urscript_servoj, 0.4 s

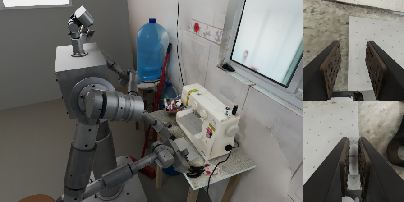R joints 69 -105 -91 -117 13 52 11, 354 -295 21, 64 14 -75, 2 -98 -17, 8. L joints 27 120 -11 -71 -11 87 -116, 357 -133 41, 64 -12 -76, 2 -98 17, 27. Camera -45 -804 821, 31 77 -56, 93 -38 0
servoj([1.2115, -1.8248, -1.5962, -2.0426, 0.2289, 0.8992, 0.1868]) # right
rq_move(228) # right
servoj([0.4679, 2.0981, -0.1861, -1.2305, -0.1991, 1.5174, -2.0326]) # left
rq_move(168) # left

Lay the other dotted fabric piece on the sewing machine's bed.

rq_move(255) # right
servoj([0.4787, 2.1066, -0.1631, -1.2230, -0.1923, 1.5135, -2.0450]) # left
rq_move(165) # left
